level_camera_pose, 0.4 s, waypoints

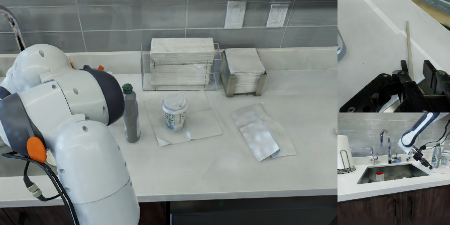R -245 820 624, 64 64 -43, -55 0 -83, 30. Camera 862, 0 72 70, 100 0 0
R439705406564564457445500417030

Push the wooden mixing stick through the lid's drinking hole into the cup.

R440713405564564457445500417018
